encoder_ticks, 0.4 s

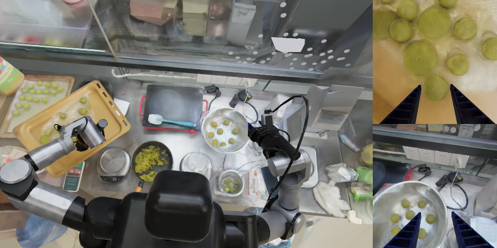R joints -18 -48 -28 -131 -60 91 -82, 439 -321 309, 77 22 -60, 27 -96 0, 49. L joints -62 96 -70 -116 66 83 -36, 323 485 160, 9 51 -85, 98 -18 -1, 47. Camera 73 -32 1195, 35 2 -94, 9 -100 2
1841,1507,1733,560,1360,3085,1116,49,1347,3141,1257,732,2795,2990,1644,47

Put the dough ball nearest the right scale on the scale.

1841,1507,1733,560,1360,3085,1116,48,1346,3141,1256,733,2795,2990,1643,41
